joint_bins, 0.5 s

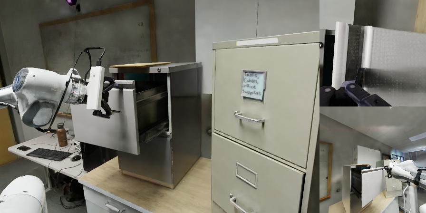R joints 145 80 -143 -161 65 151 -127, 413 19 573, 93 -15 -34, -35 -6 -93, 88. Camera -174 -560 735, 81 54 -23, 55 -83 -5

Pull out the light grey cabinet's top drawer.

127 145 123 124 122 116 132 255
